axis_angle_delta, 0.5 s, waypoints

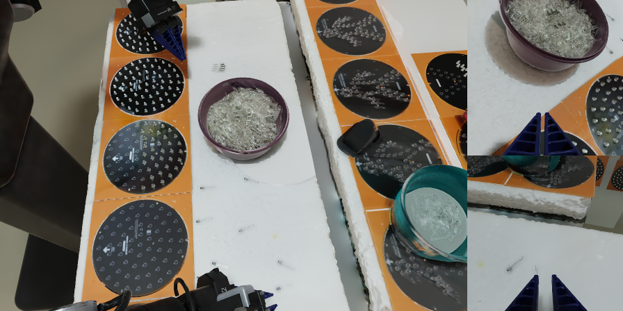R 439 -308 100, 83 22 -51, 27 -96 1, 14. L 302 208 106, 50 -63 -60, -56 -76 33, 6. Camera 381 -323 643, 3 45 -89, 100 -7 0

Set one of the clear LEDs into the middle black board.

right position: 0.1 0.7 -3.2; rotation: 0.34 -0.93 -0.12 3.4; gripper: 1.4
left position: -9.6 -8.3 -3.6; rotation: -0.54 0.41 -0.73 18.4; gripper: 0.6
